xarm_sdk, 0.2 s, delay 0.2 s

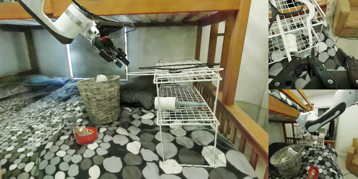R 626 138 399, 28 -74 -61, -94 -34 -1, 51. Camera 222 -480 511, 57 76 -30, 80 -60 -1
arm.set_servo_cartesian([626.1, 138.1, 398.9, -179.1, -52.6, -70.6])
arm.set_gripper_position(493)

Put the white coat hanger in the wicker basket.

arm.set_servo_cartesian([649.4, 150.1, 403.0, -184.7, -54.5, -59.9])
arm.set_gripper_position(495)
